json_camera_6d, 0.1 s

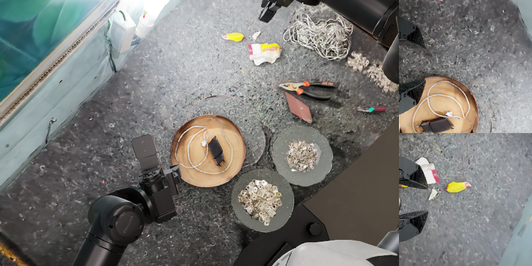R 185 -356 1057, -22 12 97, 23 -96 17, 36. L -106 106 975, -8 -12 99, 96 -28 5, 50. Camera 1103, 0 -17 -98
{"right": {"position": [0.185, -0.356, 1.057], "rotation": [-0.948, -0.263, -0.182, 0.233, -0.957, 0.171], "gripper": 0.036}, "left": {"position": [-0.106, 0.106, 0.975], "rotation": [-0.269, -0.953, -0.141, 0.959, -0.278, 0.048], "gripper": 0.050}}

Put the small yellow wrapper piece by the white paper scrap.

{"done": true}
